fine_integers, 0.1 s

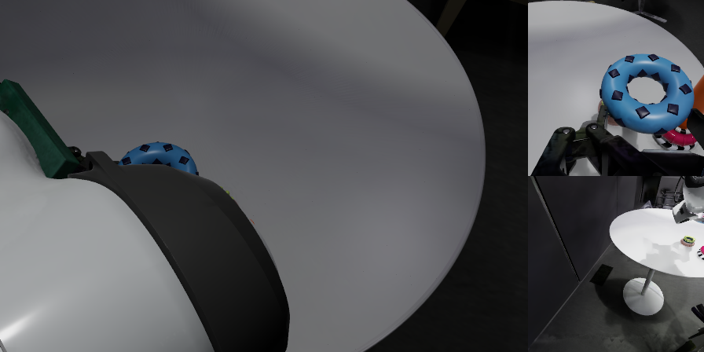R 547 -46 195, 22 -80 -56, -96 -29 4, 83. Camera 11 -14 950, 55 -19 -81, -33 -94 0
54713,-4618,19467,19046,-13853,9779,8333

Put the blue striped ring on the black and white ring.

50041,-6290,24299,19239,-14108,9950,7349
